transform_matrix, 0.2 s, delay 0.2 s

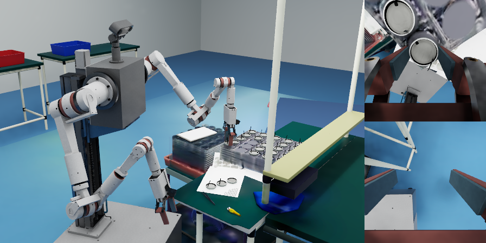R 454 -399 28, 28 1 -96, -2 -100 -2, 78. L 547 240 102, 0 -1 -100, 53 -85 0, 47. Base. Camera 899 -1635 902, -29 89 -34, 95 31 0
right matrix: 0.960 -0.021 0.280 0.454 -0.025 -1.000 0.010 -0.399 0.280 -0.017 -0.960 0.028; gripper: 0.078
left matrix: 0.846 0.533 -0.001 0.547 0.533 -0.846 -0.006 0.240 -0.004 0.004 -1.000 0.102; gripper: 0.047
base: 0.000 0.000 0.000

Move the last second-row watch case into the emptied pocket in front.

right matrix: 0.959 -0.022 0.282 0.454 -0.025 -1.000 0.010 -0.399 0.281 -0.017 -0.959 0.028
left matrix: 0.846 0.533 -0.001 0.547 0.533 -0.846 -0.006 0.240 -0.004 0.004 -1.000 0.096; gripper: 0.027
base: 0.000 0.000 0.001
